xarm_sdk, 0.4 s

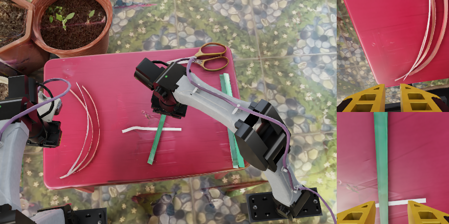R 301 -1 57, 1 3 -100, -33 -94 -3, 28. L 227 324 132, 0 0 -100, -19 -98 0, 11. Camera 0 27 1013, 30 -3 -95, -9 -100 0
right.set_servo_cartesian([301.1, -1.5, 56.8, -178.2, -0.3, -19.2])
right.set_gripper_position(256)
left.set_servo_cartesian([226.9, 324.3, 131.9, 179.8, -0.2, -11.0])
left.set_gripper_position(99)

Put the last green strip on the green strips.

right.set_servo_cartesian([300.5, 9.7, 55.5, -180.6, 0.4, -20.8])
right.set_gripper_position(268)
left.set_servo_cartesian([226.7, 324.3, 131.9, 179.7, -0.1, -11.0])
left.set_gripper_position(92)
